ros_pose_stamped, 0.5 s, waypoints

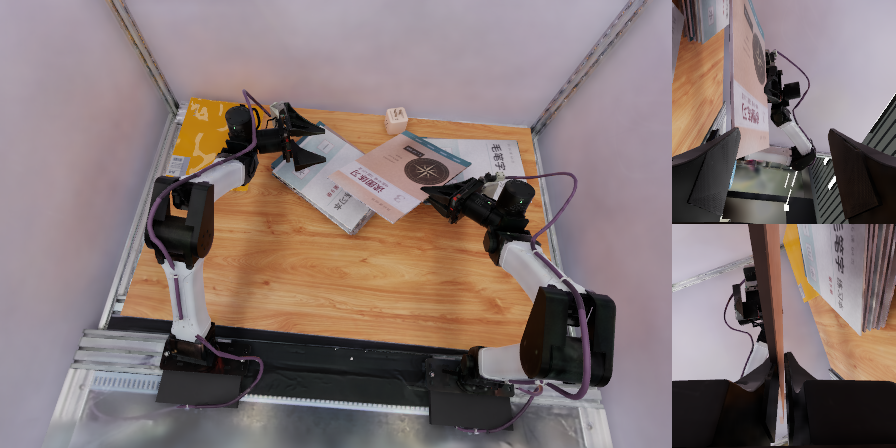R 386 -181 196, 66 71 -27, -34 -4 -94, 6. L 476 80 219, 27 -96 -4, 22 2 98, 78. Camera -42 17 921, 41 1 -91, 7 -100 2
right_pose: {position: {x: 0.3857, y: -0.1805, z: 0.1964}, orientation: {x: -0.705, y: 0.371, z: -0.158, w: 0.584}}
right_gripper: {position: 0.0057}
left_pose: {position: {x: 0.4762, y: 0.0798, z: 0.2194}, orientation: {x: 0.698, y: 0.175, z: 0.017, w: 0.694}}
left_gripper: {position: 0.0780}

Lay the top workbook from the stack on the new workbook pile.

right_pose: {position: {x: 0.3785, y: -0.1490, z: 0.2298}, orientation: {x: -0.713, y: 0.293, z: -0.117, w: 0.627}}
right_gripper: {position: 0.0000}
left_pose: {position: {x: 0.4821, y: 0.0721, z: 0.1986}, orientation: {x: 0.697, y: 0.178, z: -0.019, w: 0.695}}
left_gripper: {position: 0.0790}
